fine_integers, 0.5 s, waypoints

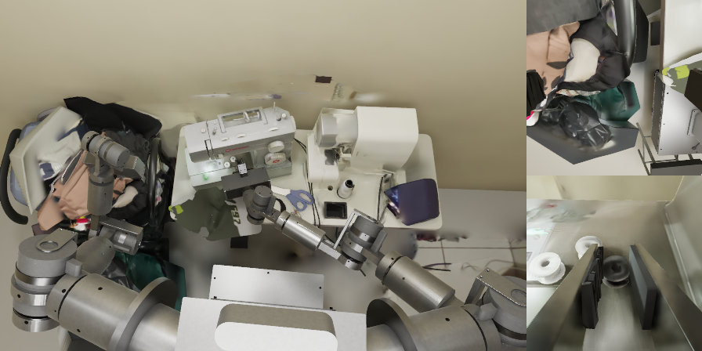R 540 145 116, 81 28 -50, 33 -94 0, 18. L 414 518 206, 1 -2 -100, -5 -100 2, 96. Camera 3 23 1458, 34 2 -94, 8 -100 1
53969,14487,11606,-25534,-4344,-14647,1759,41446,51798,20621,31189,-796,204,9576

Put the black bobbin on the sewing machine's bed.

54102,14521,11302,-25530,-4358,-14656,1701,41446,51798,20621,31189,-796,204,9576
